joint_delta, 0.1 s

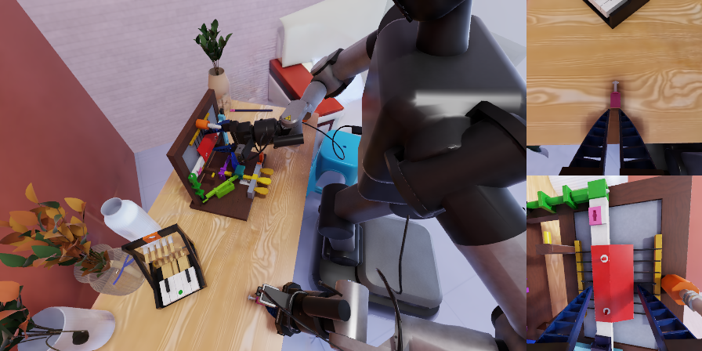R joints -40 -33 66 -102 40 60 -87, 523 -27 227, 95 24 -20, 21 -2 98, 73. L joints 44 47 5 -119 40 31 88, 217 405 53, 57 -3 -82, -5 -100 0, 14. Camera 220 458 796, 13 -55 -83, -97 -22 -1

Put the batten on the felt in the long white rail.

R501499501497499501499501 L500500500500500500500499
